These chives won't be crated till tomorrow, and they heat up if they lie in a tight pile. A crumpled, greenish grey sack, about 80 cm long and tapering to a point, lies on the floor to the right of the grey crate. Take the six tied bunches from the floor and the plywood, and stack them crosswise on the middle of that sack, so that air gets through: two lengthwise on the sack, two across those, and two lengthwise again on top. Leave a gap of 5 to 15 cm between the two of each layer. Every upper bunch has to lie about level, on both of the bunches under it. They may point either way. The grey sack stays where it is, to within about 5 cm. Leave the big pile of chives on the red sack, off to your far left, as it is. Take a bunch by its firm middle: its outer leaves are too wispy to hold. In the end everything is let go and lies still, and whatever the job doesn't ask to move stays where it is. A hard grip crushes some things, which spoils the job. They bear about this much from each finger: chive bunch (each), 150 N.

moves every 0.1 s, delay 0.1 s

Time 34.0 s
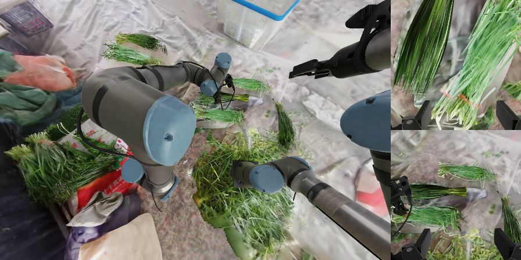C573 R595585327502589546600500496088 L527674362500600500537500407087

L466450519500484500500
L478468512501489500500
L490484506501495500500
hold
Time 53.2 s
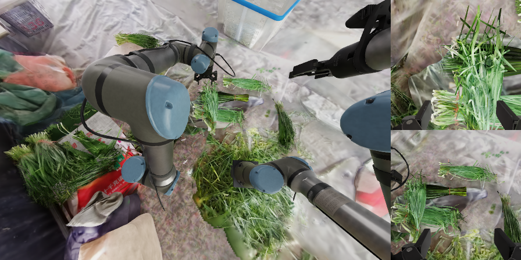C573 R595585327502589546600500496088 L514666385500600500600500499087

hold
L495498509502497500500
L483494535504490500500
L463487572508480499500
L438482606510470499500
L412478626513462499500
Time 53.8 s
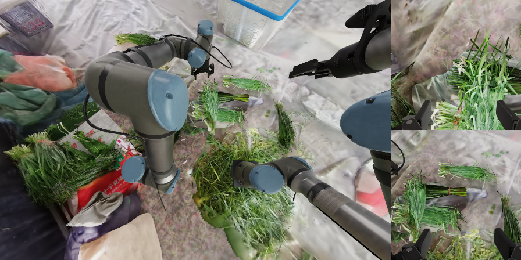C573 R595585327502589546600500496088 L506663401500600506599499514087

L435485586509474499500
L418484588510471499500
L394481594512466498500
L403482585511469499500
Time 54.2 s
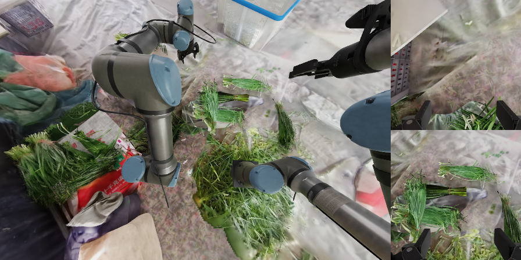C573 R595585327502589546600500496088 L479655436497598519586493550087

L394484572511469498500
L380481567513467498500
L392483559511471498500
L398487543510474499500
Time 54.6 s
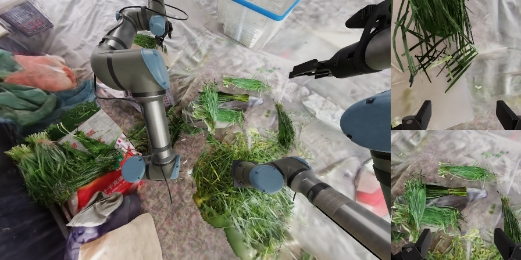C573 R595585327502589546600500496088 L437647466488594532558480579087

L402487533509476499500
L383484536512472498500
L425491519507482499500
L466498508503492499500
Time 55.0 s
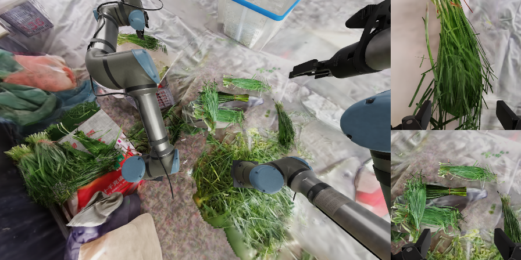C573 R595585327502589546600500496088 L402642479479590538532469590087

L491501502
L498503500
L499503500
L499503500
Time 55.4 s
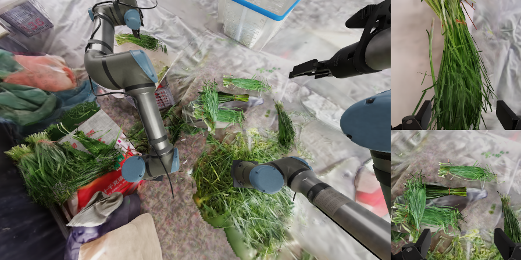C573 R595585327502589546600500496088 L397641480478590539528468590087

L499502500
hold
hold
hold
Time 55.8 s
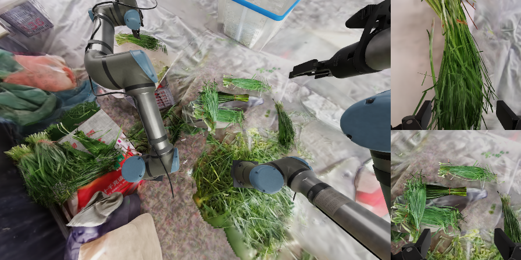C573 R595585327502589546600500496088 L397641480478590539528468591087

hold
R502503503
R508511511498500498500
R518523523496501497500
R530538534493501495500
R543553540491501495500
R557569541489501494500
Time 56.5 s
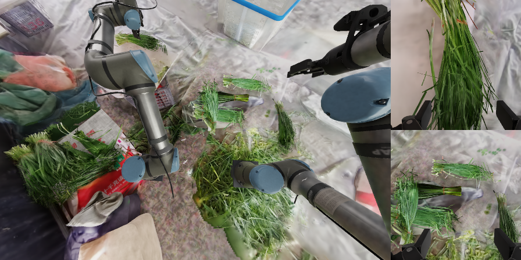C573 R602594336506591542600496496088 L397642480478590539528468591087

R571583536487501495500
R584597527486501496500
R593607513486501499500
R599616496486501500500
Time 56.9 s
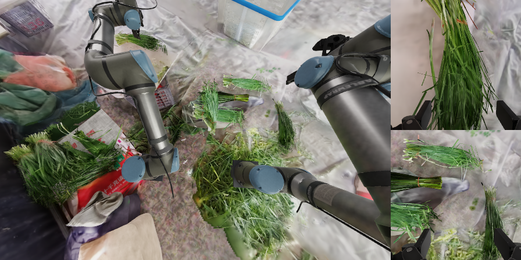C573 R624619347511595529599490496088 L397642480478590538528468591087

R564577491491501501500
R562579479491500502500
R563586468491500503500
R557578469492500503500
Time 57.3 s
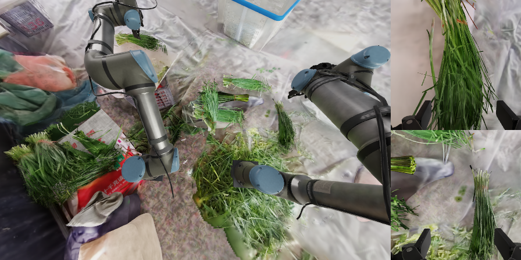C573 R655655344510598514599490496088 L397642480478590538528468591087

R548574463493501504500
R545575455494501505500
R554596437492501506500
R538580442494500505500
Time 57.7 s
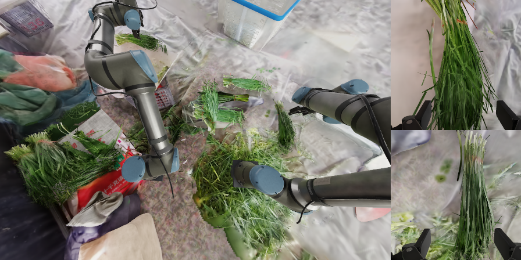C573 R674685328505600505600495496088 L397642480478590538528468591087

R525560453496500504500
R514537469497500503500
R506516486
R501504496
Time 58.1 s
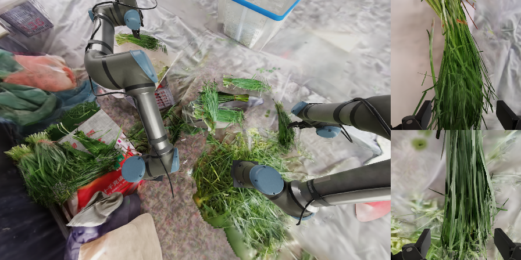C573 R683705313500600500600500496088 L397642480478590538528468591087

hold
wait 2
R502506502
R504511504
R506515506
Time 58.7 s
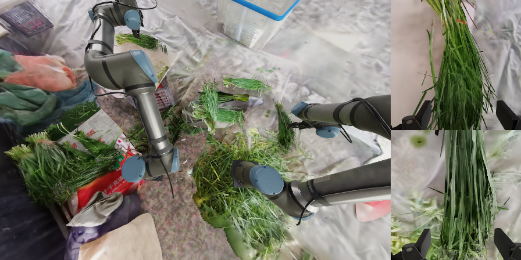C573 R683707313500600499600500496088 L397642480478590538528468591087

R506515506
R505515506501499500500
R505515506
R504512505
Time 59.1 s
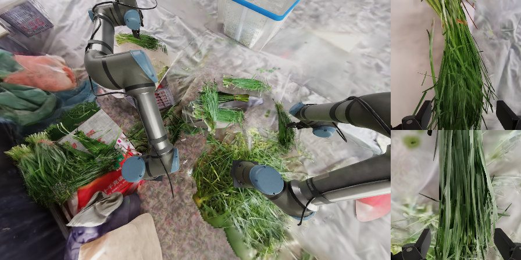C573 R685712315500600500600500497088 L397642480478590538528468591087

R504512505
R502513505
R502516506
R501516506
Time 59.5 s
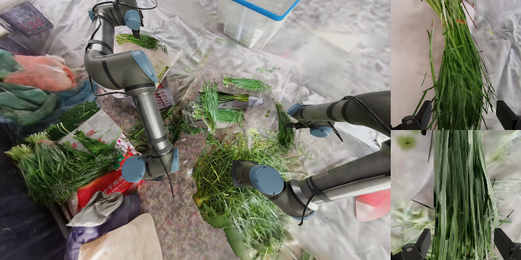C573 R687717316500600500600500497088 L397642480478590538528468591087

R502515506
R501514506
R501513505
R500508504
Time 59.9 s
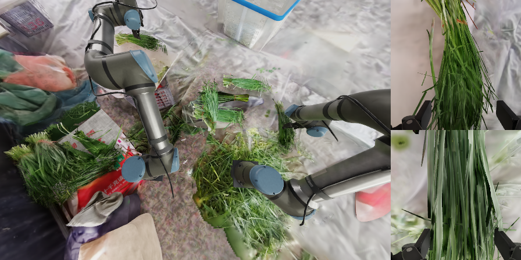C573 R687722318500600500600500497088 L397642480478590538528468591087

R500507503
R500507504
R500509504
R500508504
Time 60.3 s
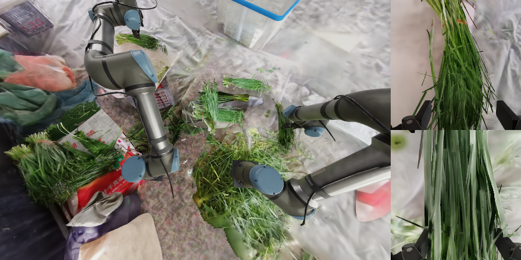C573 R687725319500600500600500497088 L397642480478590538528468591087

R500508503
R500507503
R500506503
R500505503
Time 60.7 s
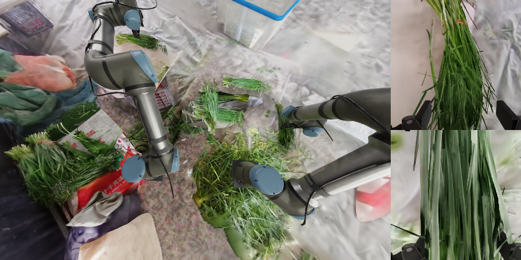C573 R687727320500600500600500497088 L397642480478590538528468591087

R500506503
R500505503
R500504503
R500503502
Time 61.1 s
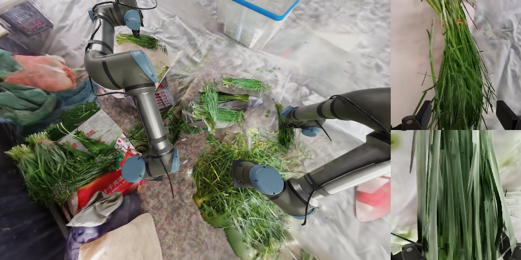C573 R687729320500600500600500497088 L397642480478590538528468591087

R500504502
R499504502
R499503502
R499503502
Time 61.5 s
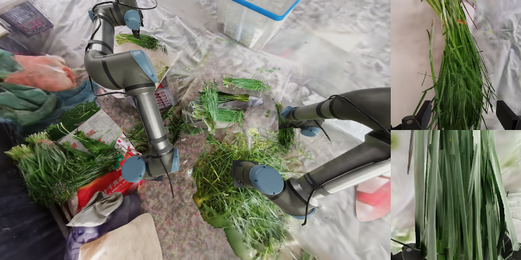C573 R687730321500600500600500497088 L397642480478590538528468591087

R500503502
R500503502
R500502502
R500503502
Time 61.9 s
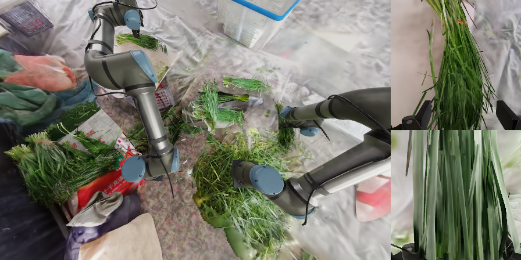C573 R687731321500600500600500497088 L397642480478590538528468591087

R500503502
R500503502
R499503502
R500502502
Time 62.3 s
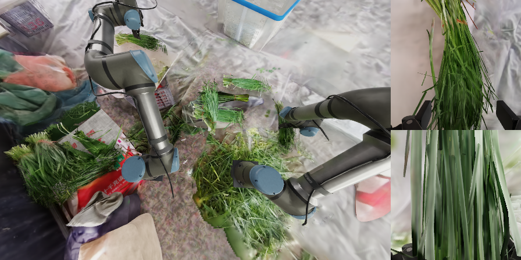C573 R687732321500600500600500497088 L397642480478590538528468591087

hold
hold
hold
hold
R499498501499499500460
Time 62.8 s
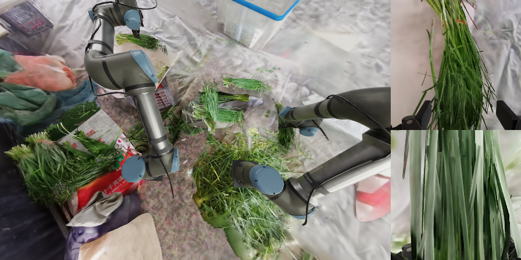C573 R687732321500600500600500497088 L397642480478590538528468591087

R499496501499499500460
R499494501499499500460
R499493502501499500460
R500493501501499500460
